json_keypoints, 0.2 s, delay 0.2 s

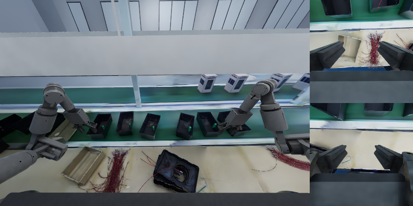R 495 -467 312, 0 2 -100, 3 -100 -2, 66. L 505 459 321, 2 -3 -100, -2 -100 3, 74. Base. Camera 105 1 901, 77 1 -64, 0 -100 -1
{"right": {"points": [494.8, -469.4, 431.9, 493.7, -424.2, 312.6, 496.6, -510.4, 311.1]}, "left": {"points": [502.5, 462.8, 440.9, 503.5, 411.9, 322.5, 505.8, 506.0, 319.4]}, "base": [0.0, 0.0, 0.000]}

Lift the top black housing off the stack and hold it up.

{"right": {"points": [476.6, -426.2, 421.8, 473.9, -389.7, 303.6, 484.7, -448.2, 300.4]}, "left": {"points": [502.4, 463.0, 440.9, 503.5, 411.9, 322.5, 505.8, 506.0, 319.4]}}
